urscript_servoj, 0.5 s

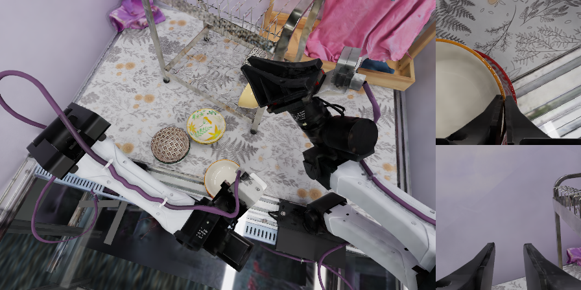R joints 41 53 22 69 -21 26, 170 -47 386, 30 76 58, 95 -28 -13, 24. L joints -107 110 72 -40 -58 -70, 15 -85 91, 80 -36 -47, -45 -89 -9, 3. Camera -135 -64 705, 39 11 -91, 26 -96 0
servoj([0.7200, 0.9238, 0.3883, 1.2034, -0.3642, 0.4624]) # right
rq_move(187) # right
servoj([-1.8734, 1.9255, 1.2580, -0.7013, -1.0126, -1.2247]) # left
rq_move(247) # left

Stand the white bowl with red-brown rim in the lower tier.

rq_move(188) # right
servoj([-1.8817, 1.8429, 1.3286, -0.8303, -1.0255, -1.2351]) # left
rq_move(255) # left
